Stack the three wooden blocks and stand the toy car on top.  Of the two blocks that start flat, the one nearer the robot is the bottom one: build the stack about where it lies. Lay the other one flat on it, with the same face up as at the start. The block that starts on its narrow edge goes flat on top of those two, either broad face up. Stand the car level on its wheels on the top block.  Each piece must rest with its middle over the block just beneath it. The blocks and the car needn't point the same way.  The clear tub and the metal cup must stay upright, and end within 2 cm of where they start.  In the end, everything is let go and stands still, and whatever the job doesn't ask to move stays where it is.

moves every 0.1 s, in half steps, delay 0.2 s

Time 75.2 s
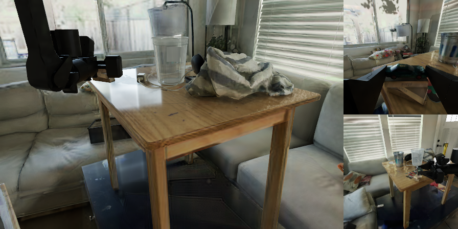C523 R442532432511503599599499489066

R500502502
R502502502
R500500502500500500520
R498502500500500500520
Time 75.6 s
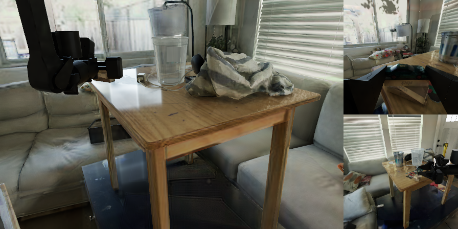C523 R442532433511503599599499489066

R498502500500498500519
hold
hold
hold
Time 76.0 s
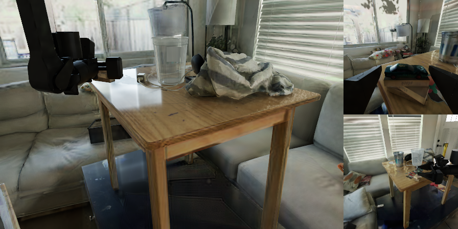C523 R442533433511503599599499489086

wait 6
R500492498
R498486496
R497480490
R495478484
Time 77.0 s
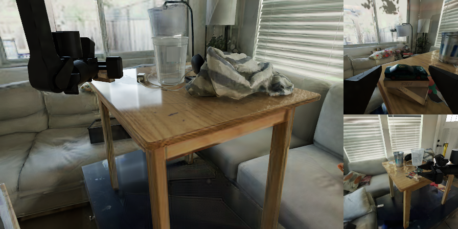C523 R442532433511503599599499489086

R493476482
R495482488
R495484486
R495482480
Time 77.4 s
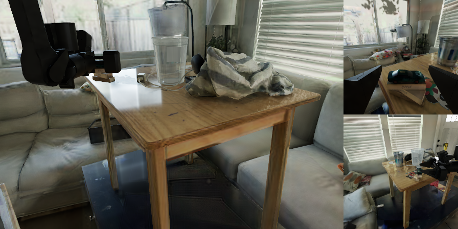C523 R442528430511503599599499489086

R493480478
R491480477
R495488486
R496496494
